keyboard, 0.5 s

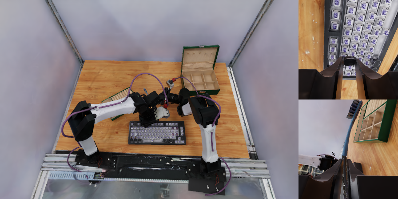R 1 856 510, -97 -4 26, 5 95 32, 9. L -35 868 352, 30 95 -5, 15 -9 -98, 19. Camera 954, -2 86 51, 100 3 0

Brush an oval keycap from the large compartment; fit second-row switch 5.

R> x9 L> d9 f14 s40 i2 e8 j3 x19
